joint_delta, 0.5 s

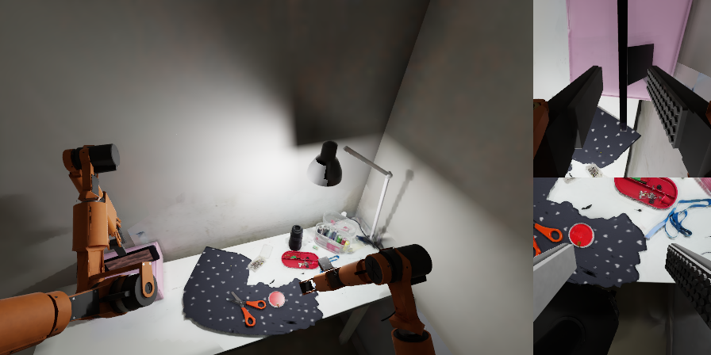R joints 116 -95 -103 -103 4 105 -5, 429 -138 188, 39 15 -91, 37 -93 0, 72. L joints -128 -104 74 -88 25 121 -98, 504 450 214, -1 1 -100, 90 44 0, 37. Torso joints 90. Base. Camera 61 -1 880, 77 2 -64, 4 -100 1

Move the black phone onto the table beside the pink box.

L516499497511490472493501 B500500500
